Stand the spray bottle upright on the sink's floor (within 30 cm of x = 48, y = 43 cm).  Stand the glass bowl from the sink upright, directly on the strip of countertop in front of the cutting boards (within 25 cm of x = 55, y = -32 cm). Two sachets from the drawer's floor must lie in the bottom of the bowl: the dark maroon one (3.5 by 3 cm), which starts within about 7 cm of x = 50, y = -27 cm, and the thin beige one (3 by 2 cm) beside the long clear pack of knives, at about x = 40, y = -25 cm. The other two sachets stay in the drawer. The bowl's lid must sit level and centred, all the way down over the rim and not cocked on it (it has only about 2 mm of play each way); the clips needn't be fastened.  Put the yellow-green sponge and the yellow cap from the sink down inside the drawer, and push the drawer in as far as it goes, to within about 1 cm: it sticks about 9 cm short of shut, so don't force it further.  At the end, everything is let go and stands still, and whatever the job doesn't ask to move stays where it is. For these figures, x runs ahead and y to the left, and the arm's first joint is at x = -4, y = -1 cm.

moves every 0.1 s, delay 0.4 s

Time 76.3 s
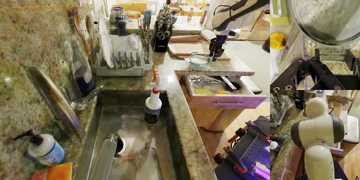C543 R642609453509600499499501600050e646496344

R499505499500500504490
R499505500500500504490
R499504500501500502516
R500502500501500501516
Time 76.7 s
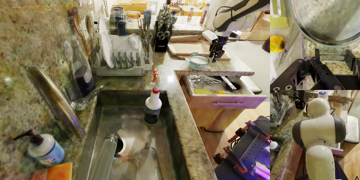C543 R642612453504600500499500600050e648496344

R499500500500500500516
R500500499500500500511
hold
hold
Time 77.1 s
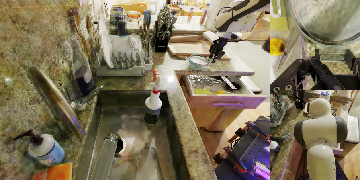C543 R642613453500600500500500600052e649496345

hold
hold
hold
hold
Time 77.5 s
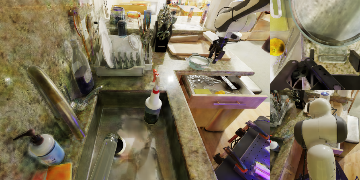C543 R642613453500600500499500600066e649496345

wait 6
R500489499500499500500
R500479497
R500478487499493500500
R500485479499488500500
R501497465500481500500
R501499456501475500500
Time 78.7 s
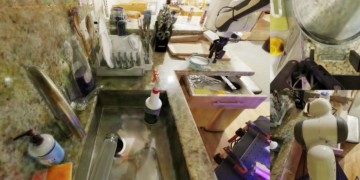C543 R642611453500600501499499600066e650495344

R501502448501472500500
R501502448500470500500
R502506449500470500500
R502507450500471501500
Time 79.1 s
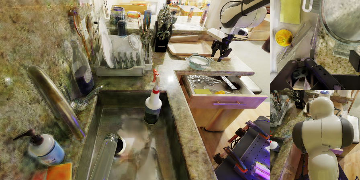C543 R642606443500600500477500597066e652488336

R501510450501471501500
R501511450500470501500
R501514451500471500500
R502516452500471500500
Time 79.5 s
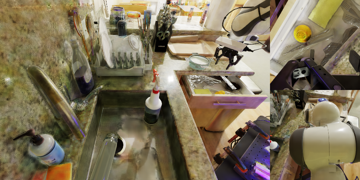C543 R642607421501600500437501578066e657479322

R501519454501471500500
R500521454501473501500
R500529463500478501500
R500537471500482501500
